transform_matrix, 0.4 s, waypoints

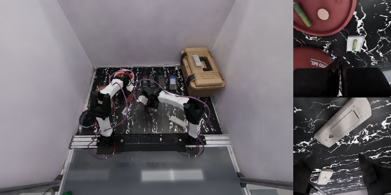R 245 -33 63, 12 15 -98, 98 -17 10, 92. L 291 227 71, -3 2 -100, -52 -85 0, 0. Camera -179 32 952, 50 0 -86, -1 -100 0
right matrix: 0.152 0.981 0.122 0.245 0.975 -0.169 0.145 -0.033 0.163 0.097 -0.982 0.063; gripper: 0.092
left matrix: 0.853 -0.521 -0.035 0.291 -0.521 -0.853 0.021 0.227 -0.041 0.000 -0.999 0.071; gripper: 0.000

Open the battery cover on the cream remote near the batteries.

right matrix: -0.236 0.971 -0.033 0.258 0.953 0.238 0.186 0.009 0.188 0.013 -0.982 0.071
left matrix: 0.852 -0.523 -0.035 0.291 -0.523 -0.852 0.021 0.227 -0.041 0.001 -0.999 0.071
